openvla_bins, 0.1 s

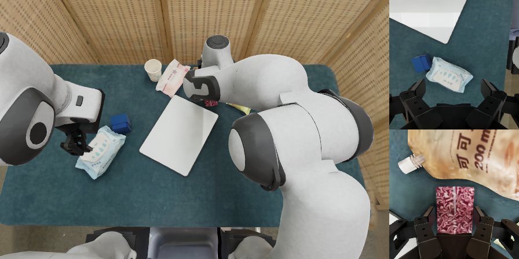R 67 -150 961, -1 35 94, 98 -16 7, 58. L -275 8 580, -1 34 94, -5 94 -34, 85. Camera 859, 1 -36 -93

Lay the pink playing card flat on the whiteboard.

128 128 127 128 128 128 116 128 128 128 128 128 128 255
